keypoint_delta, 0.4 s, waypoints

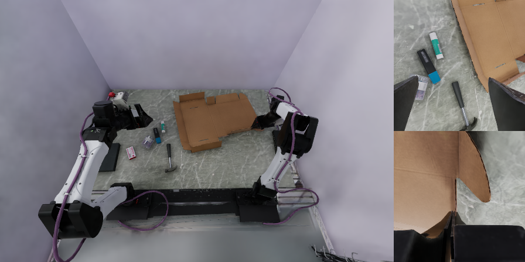R 359 812 520, -13 97 19, 22 22 -95, 1. L -240 620 432, 36 50 79, 90 -41 -15, 90. Camera 855, 2 86 52, 100 -2 0

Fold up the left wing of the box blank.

R501499503501501495500499504 L500500500
